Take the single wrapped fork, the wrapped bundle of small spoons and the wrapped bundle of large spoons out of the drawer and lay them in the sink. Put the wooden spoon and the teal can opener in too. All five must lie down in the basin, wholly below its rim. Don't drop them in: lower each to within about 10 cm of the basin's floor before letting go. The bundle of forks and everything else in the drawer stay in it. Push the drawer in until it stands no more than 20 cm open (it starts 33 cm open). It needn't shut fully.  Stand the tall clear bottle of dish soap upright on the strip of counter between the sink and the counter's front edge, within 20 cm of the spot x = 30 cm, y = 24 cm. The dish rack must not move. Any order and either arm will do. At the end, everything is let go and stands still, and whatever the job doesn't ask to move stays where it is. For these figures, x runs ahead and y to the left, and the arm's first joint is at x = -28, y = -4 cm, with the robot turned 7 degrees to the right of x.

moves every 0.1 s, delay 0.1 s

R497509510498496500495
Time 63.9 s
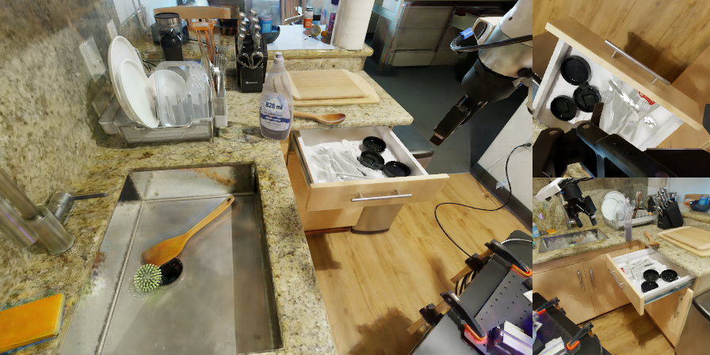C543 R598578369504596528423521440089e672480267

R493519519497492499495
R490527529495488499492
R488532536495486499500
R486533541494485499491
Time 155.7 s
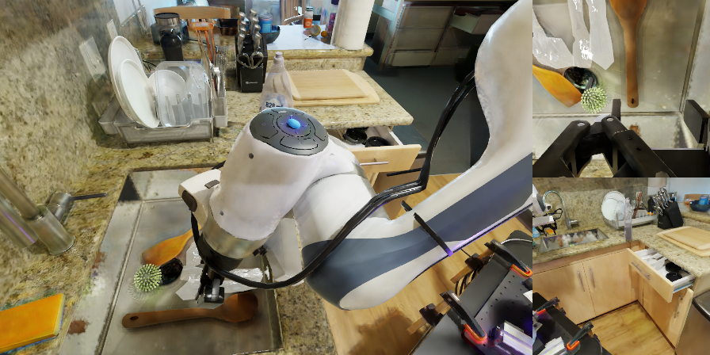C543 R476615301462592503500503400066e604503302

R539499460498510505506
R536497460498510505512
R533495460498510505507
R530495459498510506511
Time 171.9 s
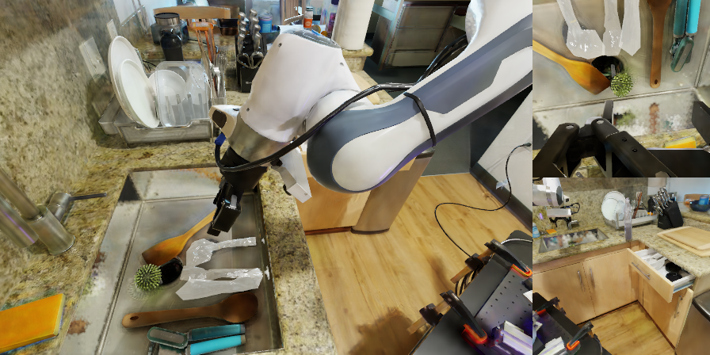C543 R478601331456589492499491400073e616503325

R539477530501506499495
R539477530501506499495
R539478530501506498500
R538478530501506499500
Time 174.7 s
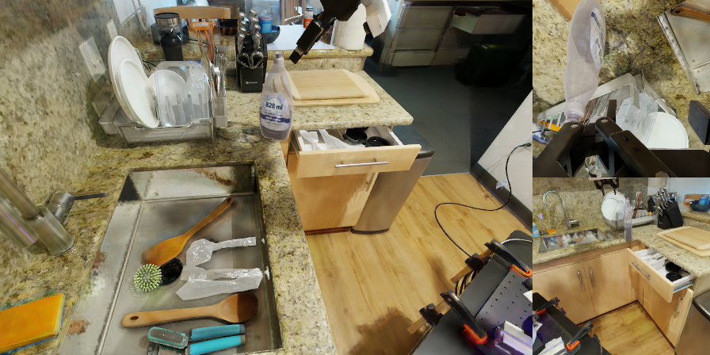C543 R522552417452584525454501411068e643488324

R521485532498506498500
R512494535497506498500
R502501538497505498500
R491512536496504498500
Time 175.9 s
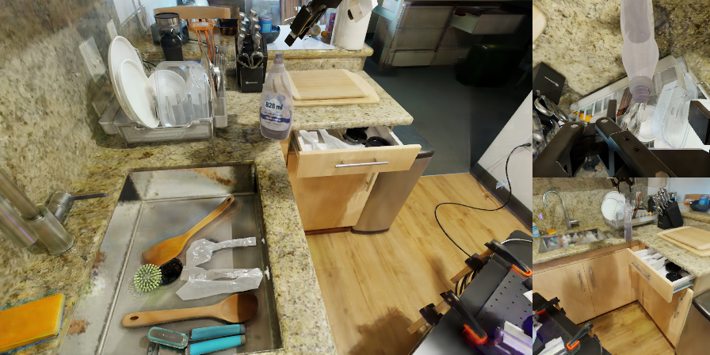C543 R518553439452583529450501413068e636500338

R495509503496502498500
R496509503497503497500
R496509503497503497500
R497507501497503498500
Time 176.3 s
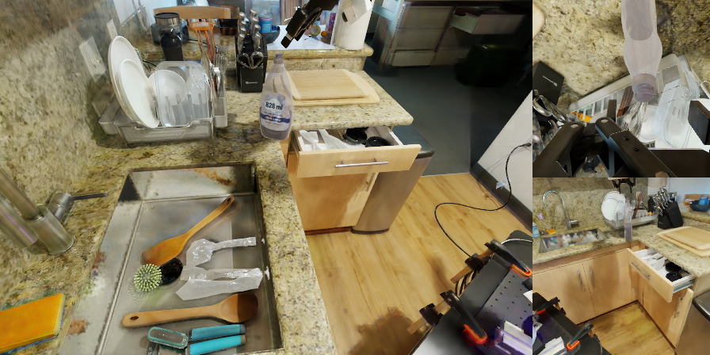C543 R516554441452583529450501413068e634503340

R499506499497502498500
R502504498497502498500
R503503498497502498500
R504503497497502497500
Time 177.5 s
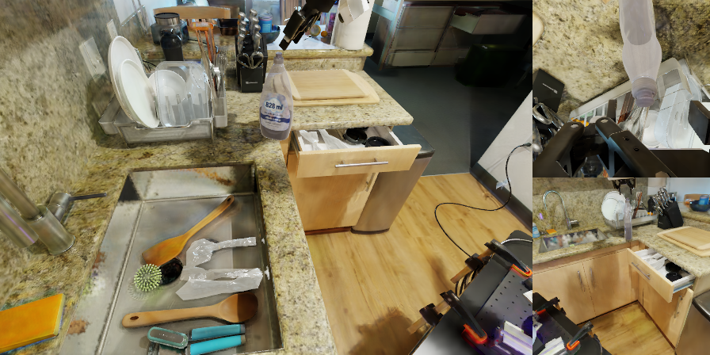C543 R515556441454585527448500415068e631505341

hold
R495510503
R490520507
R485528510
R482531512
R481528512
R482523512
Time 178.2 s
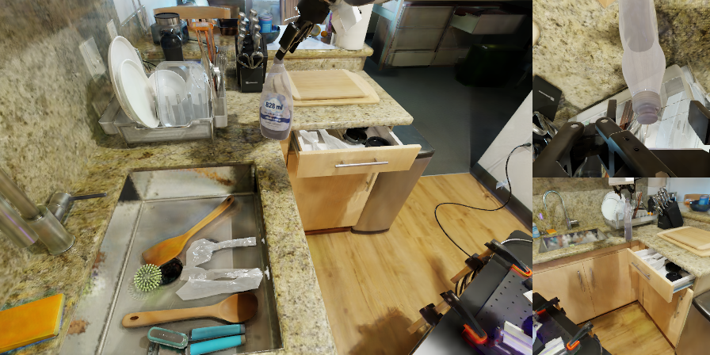C543 R512565442456586526448500414068e629509344

R485515511
R488509511502500503500
R491502509502500503460
R493499508502500503460
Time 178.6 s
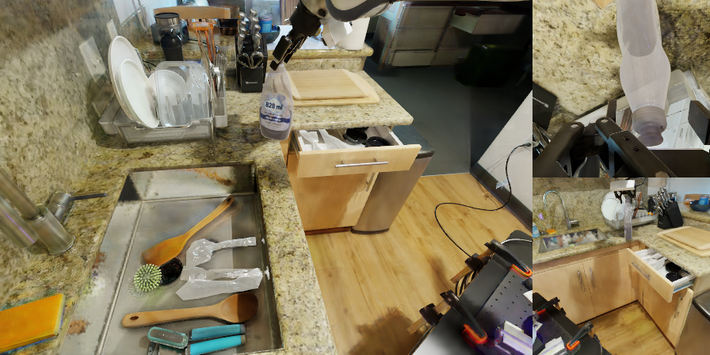C543 R509571444456586525449499414065e626514346

R495497506502500503460
R496497505502500502460
R497497504502500502460
R497497504502500502467
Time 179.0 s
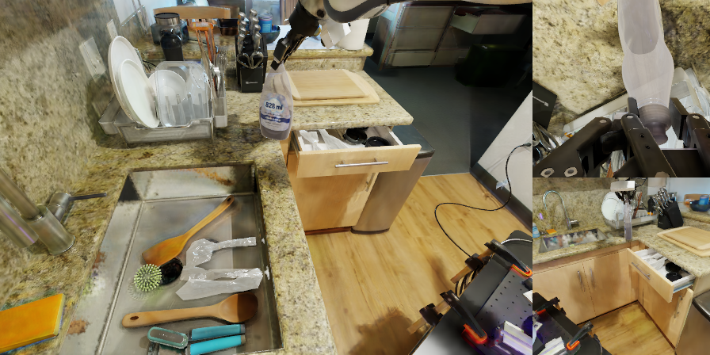C543 R509570444456586526448499414030e625515346

R497497503502500502471
R497498503502500502471
R498498502501500501471
R499498501
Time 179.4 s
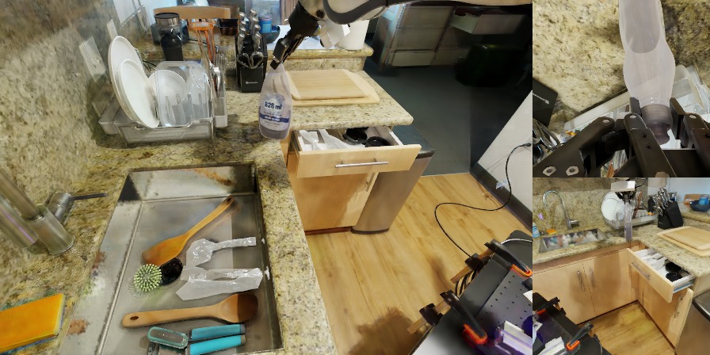C543 R508570445455585527448499414030e625515346

R500498500
R500498500
R500498500
R500483500
R500468500
R500469500
R502475499
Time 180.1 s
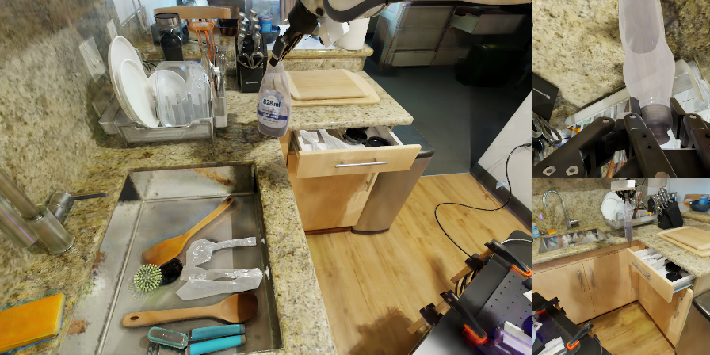C543 R507566446454584528448500415030e625515346

R503485497
R504492496
R505495496
R505495496
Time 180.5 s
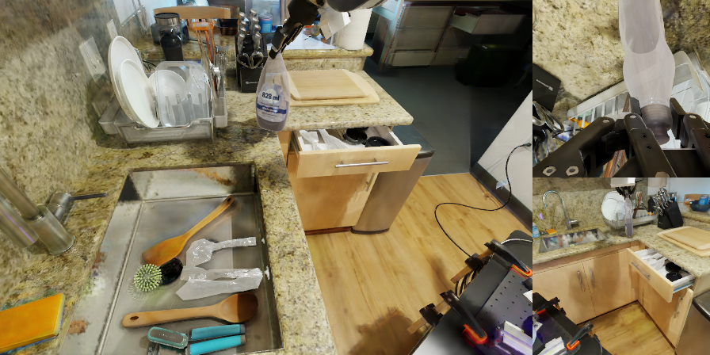C543 R507564446454584528448500415030e624515346

R504495496
R502495497
R501496497
R500498497
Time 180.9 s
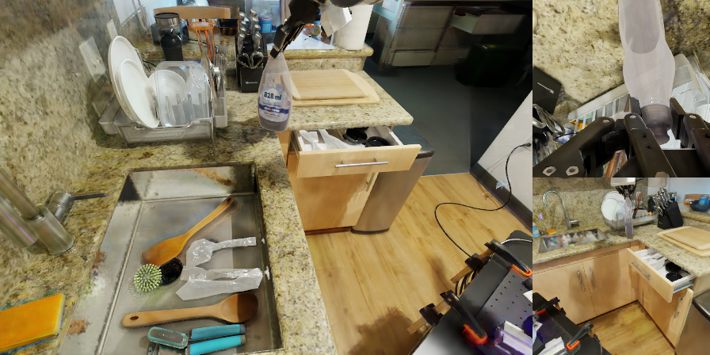C543 R508563446455585528448500415030e624515346

R500499497
R501500498
R501500498
R501500498
R501500498
hold
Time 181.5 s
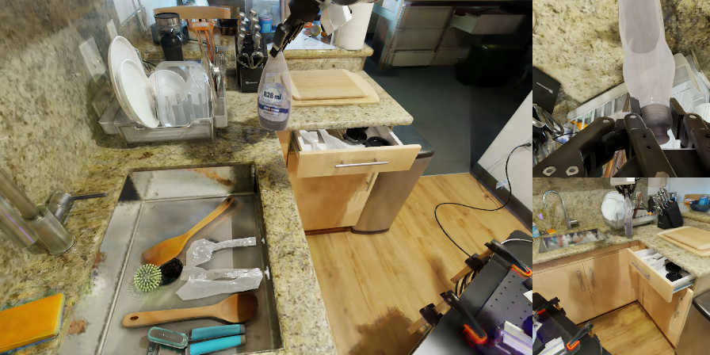C543 R508562445455585527448500415030e624515345

hold
R502501499
R502501499
R502501500
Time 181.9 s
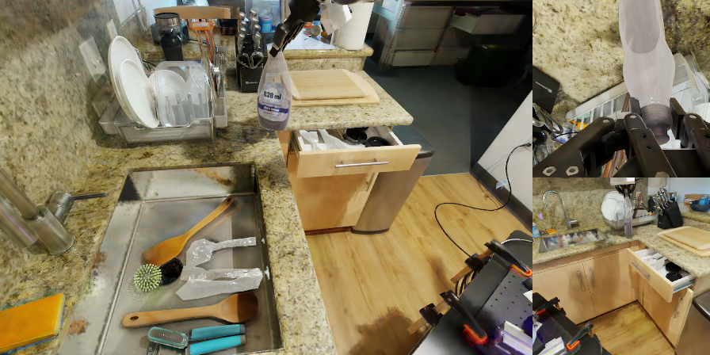C543 R508562445455585527448500414030e624515345

hold
hold
hold
hold
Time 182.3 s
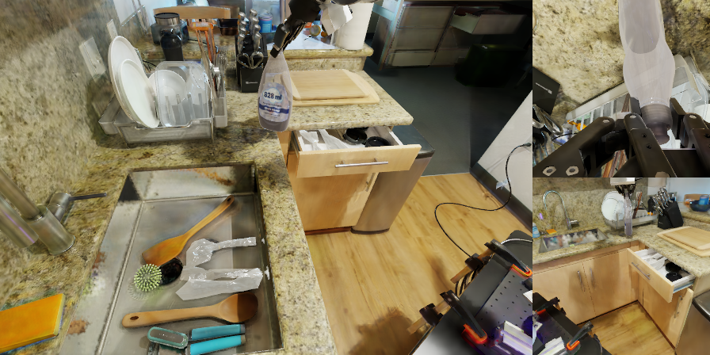C543 R508562445455585527448500414030e624515345

hold
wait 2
R499500486500506501490
R499500472501513501490
R500500460501519501490
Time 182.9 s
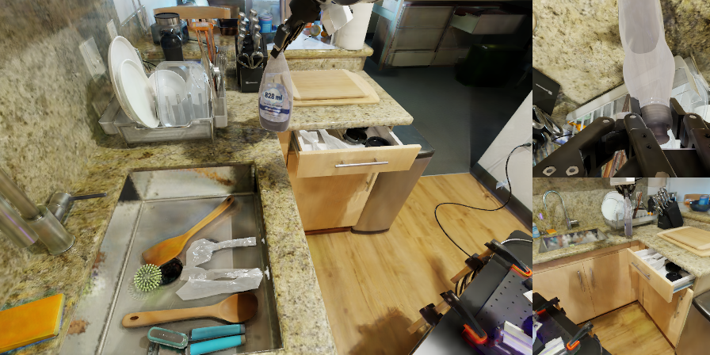C543 R508563443455585527446499416030e625512343

R503499453501523500490
R506498451502525499490
R509498453503526499490
R509498454503526499490
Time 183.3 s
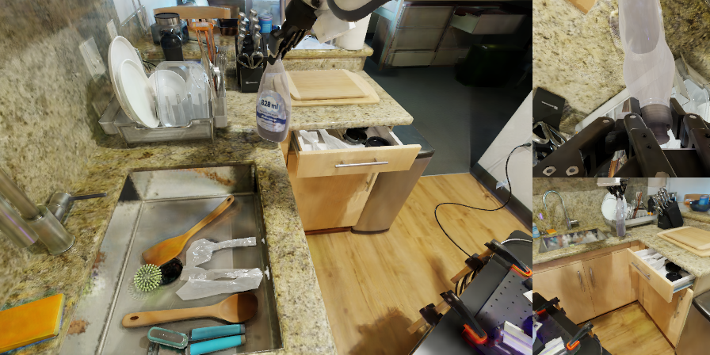C543 R507563429462586535430498428030e626502334

R508498455503525500490
R506498455503525501490
R505497456504525501490
R504497455504525501490
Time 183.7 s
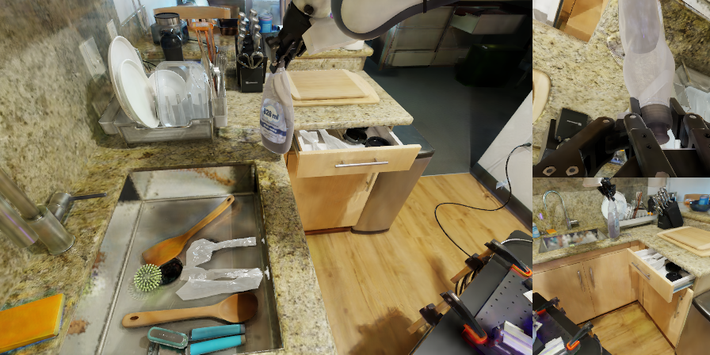C543 R509563415472586543415499447030e626495324

R504497455503524500490
R504497454503524500490
R504496455503524500490
R503496456503525500490
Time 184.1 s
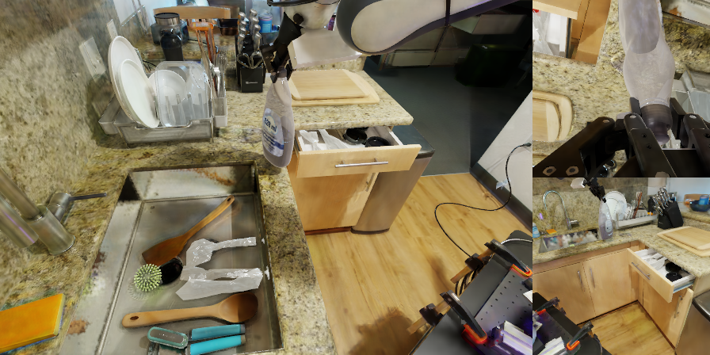C543 R510564401482586548406499467030e626491316

R503495456504524500490
R501495457504524500490
R500495458504524500490
R500497460505520500490
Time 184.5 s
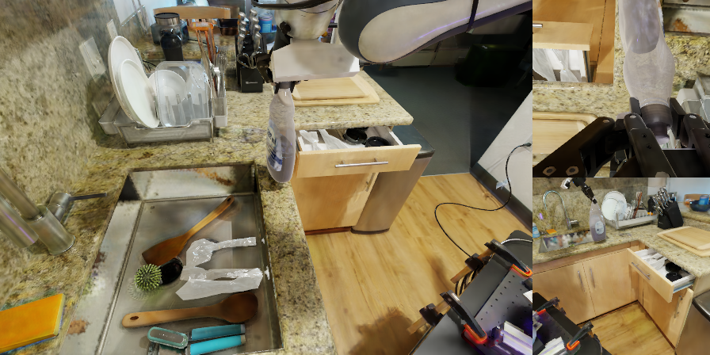C543 R511564386494587549401500489030e625489310

R498498465505516500490
R496497477505511500490
R497500483505507500490
R497501488505504500490
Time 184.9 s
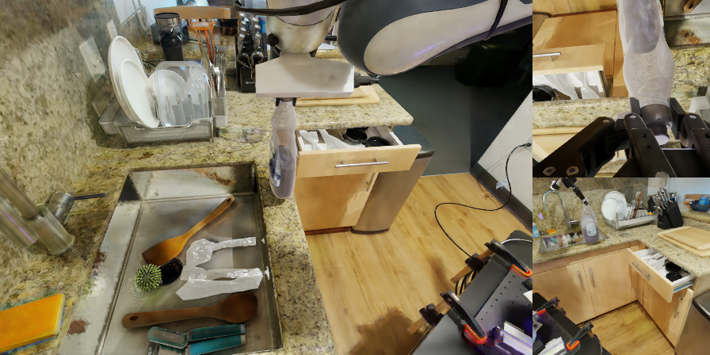C543 R511565375501587550400500501030e624489307

R498502489505503500490
R498501491505502500490
R497501494505502500490
R496502497505501500490
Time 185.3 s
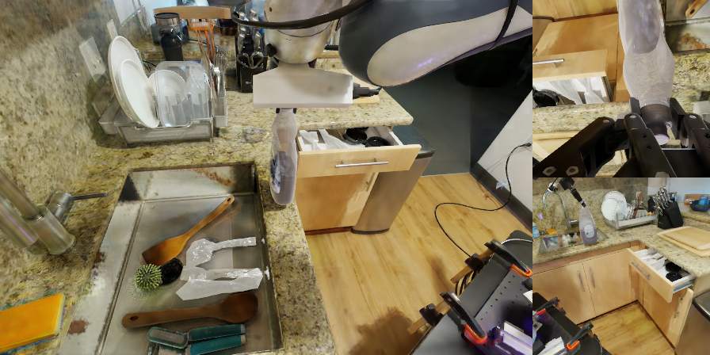C543 R512568373502587550400501503030e624489306

R496503499505501500490
R495502500505501501490
R493503500505501501490
R492504500505500501490
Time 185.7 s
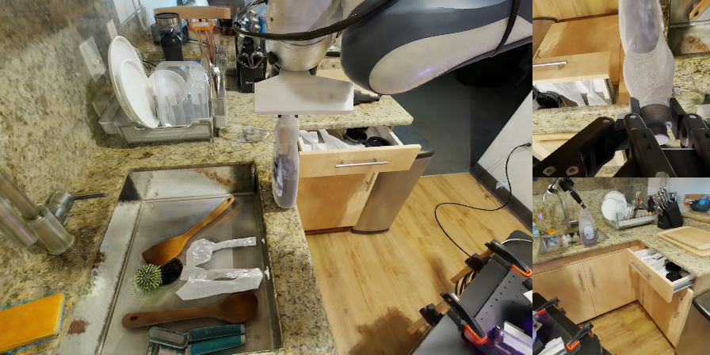C543 R513570372503587550400502503030e624489306

R491503500505500502490
R490502501504500502490
R489500501504500502490
R489500501504500502490
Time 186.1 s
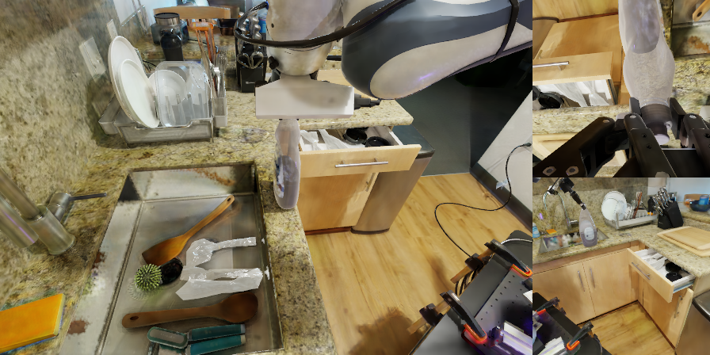C543 R514570372504586550400502504030e624489306

R489500501504500502490
R489500501504500502490
R489500501504500502490
R491501501503500502490
R493501502
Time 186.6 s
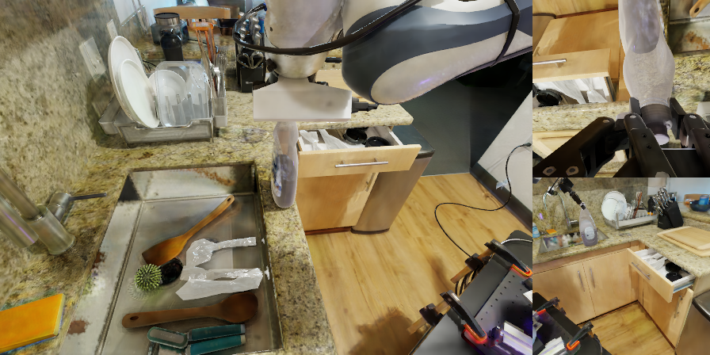C543 R512570372502585553400500504030e623489305

R496501502
R498500502
R498500502
R498500501
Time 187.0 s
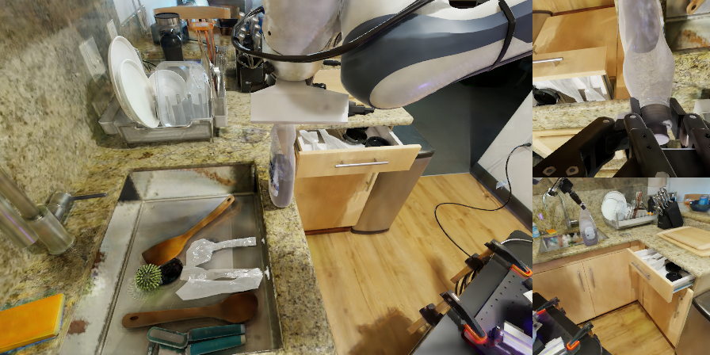C543 R511570372502584554400500504030e623489305

R498500501
hold
hold
hold
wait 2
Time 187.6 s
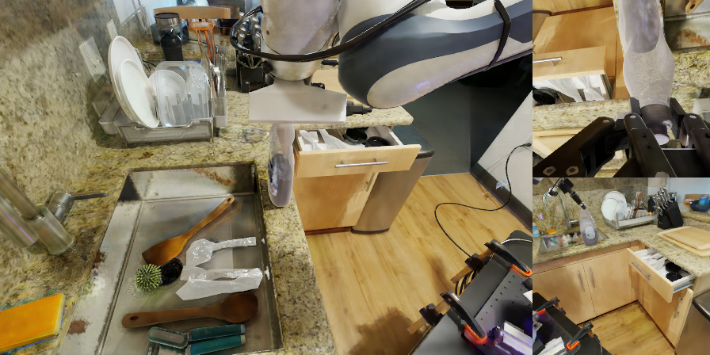C543 R511570372502584554400500504030e622489306

R501500499499500499540
R501500499499500499540
R501500499499500499540
R503502498499500499531
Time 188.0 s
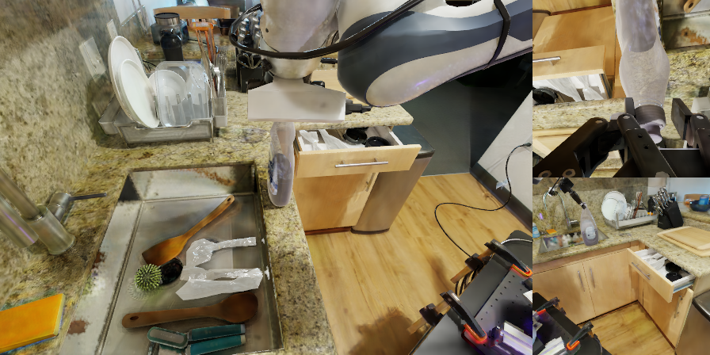C543 R510569373501584554400498504054e622490306

R504505498499499498521
R505506498499499498512
R505506498
R504504498
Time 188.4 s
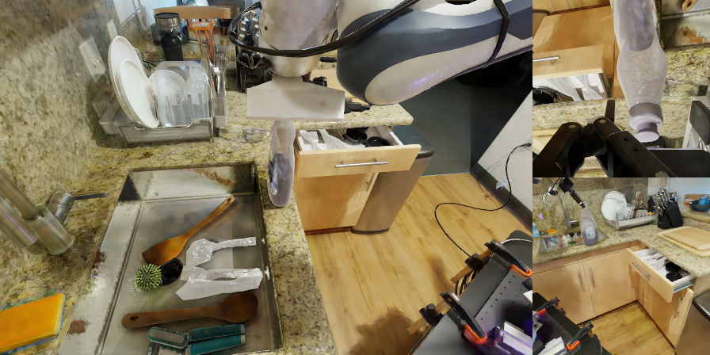C543 R510570373501584554400499504071e622490306

R504503498
R503501498
R502500498
R502499499
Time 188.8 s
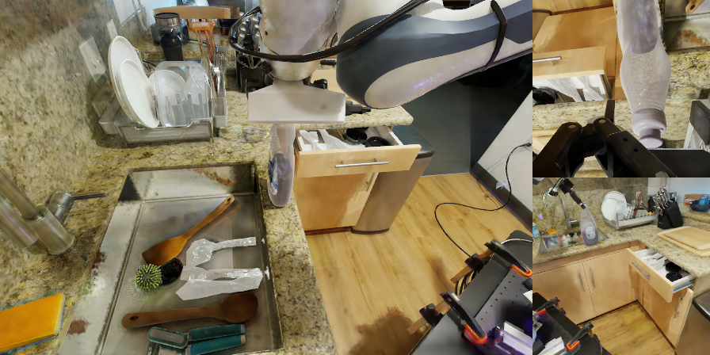C543 R510571373502584554400500503071e622490306

R502499499
R502498499
R501488493
R501478487
R501468480
R499462475
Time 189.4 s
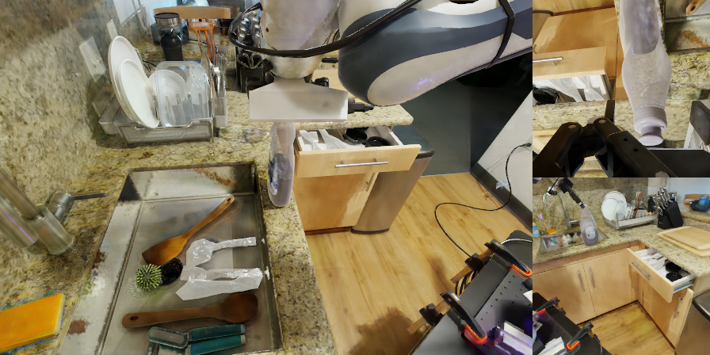C543 R511568370502585553400501503071e623489304

R498461468
R497462463
R497464460
R497465459
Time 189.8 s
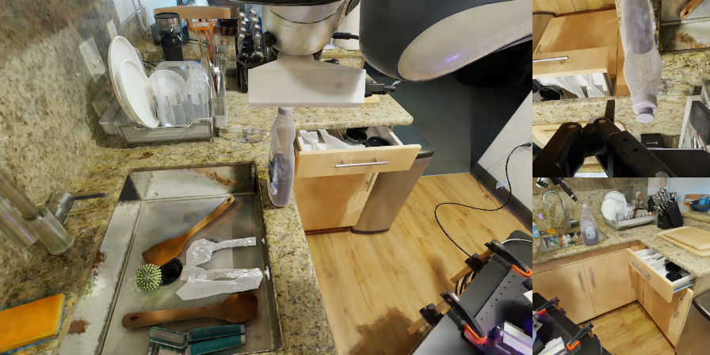C543 R511557360502584553400501502071e626486301

R497475472
R497485486
R497493497
R497498502500503501500
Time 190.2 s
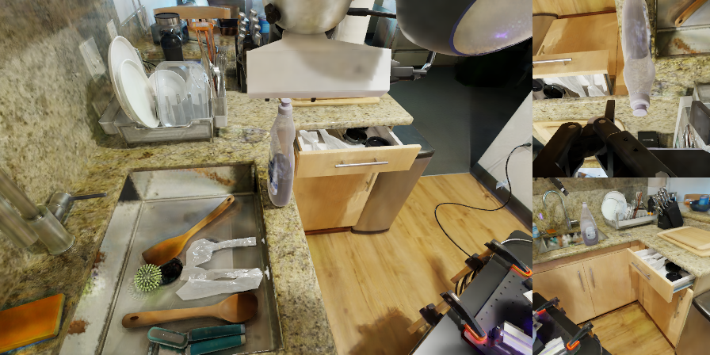C543 R511551352502584554400501501071e628485298

R497499503500503501500
R496499503500503502500
R495500502
R496501502
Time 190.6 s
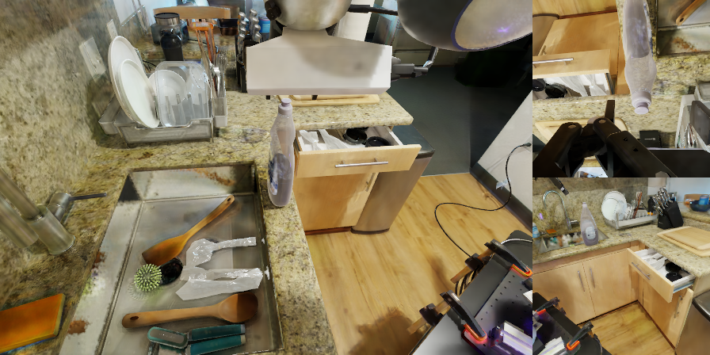C543 R511550353502584554400501503071e628485298

R496502501
R497502501
hold
hold
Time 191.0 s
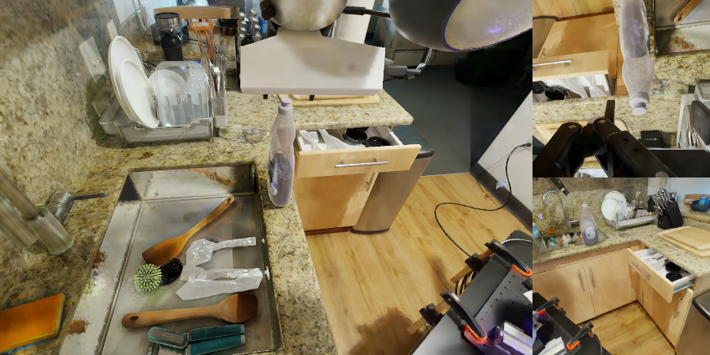C543 R510551353502585553400500504071e627486298

hold
hold
hold
hold
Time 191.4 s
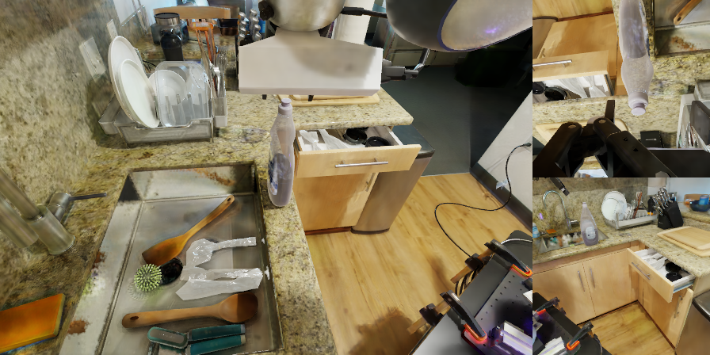C543 R510551353502585553400500504071e627486298

hold
hold
hold
hold
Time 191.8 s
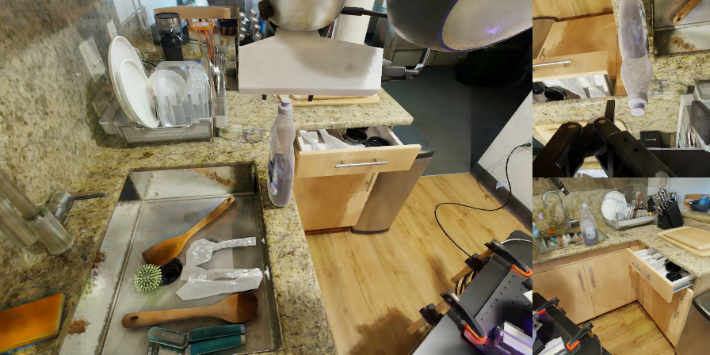C543 R510551353502585553400500504071e627486298

hold
hold
hold
hold
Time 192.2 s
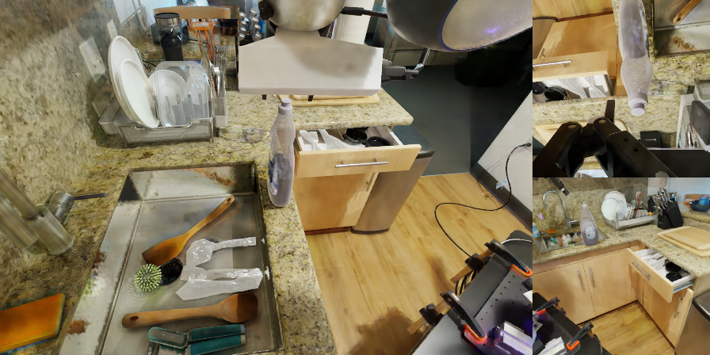C543 R510551353502585553400500504071e627486298

done
